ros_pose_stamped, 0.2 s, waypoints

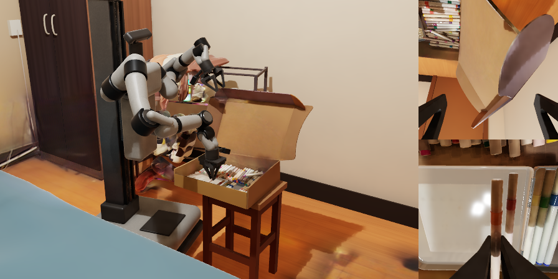R 353 -75 48, 1 4 -100, 96 -28 0, 9. L 279 236 358, 57 -3 -82, 4 100 -1, 89. Camera 894 -1666 829, -31 89 -34, 94 33 0
right_pose: {position: {x: 0.3528, y: -0.0750, z: 0.0482}, orientation: {x: -0.799, y: -0.601, z: -0.015, w: 0.012}}
right_gripper: {position: 0.0093}
left_pose: {position: {x: 0.2789, y: 0.2356, z: 0.3583}, orientation: {x: 0.017, y: 0.954, z: -0.008, w: 0.299}}
left_gripper: {position: 0.0893}

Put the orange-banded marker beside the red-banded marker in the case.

right_pose: {position: {x: 0.3509, y: -0.0761, z: 0.0403}, orientation: {x: -0.799, y: -0.601, z: -0.013, w: 0.012}}
right_gripper: {position: 0.0003}
